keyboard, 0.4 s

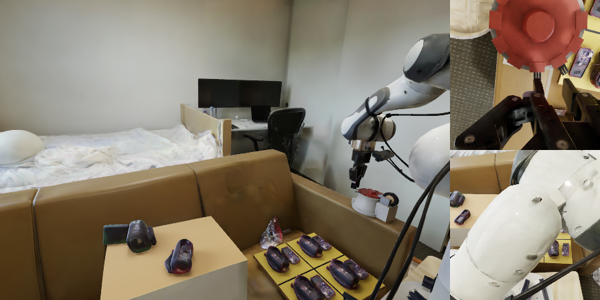R 594 429 914, -5 100 -5, -78 -7 -62, 25. Camera 776, 0 28 96, 100 0 0

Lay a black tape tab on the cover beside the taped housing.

> f3 x1
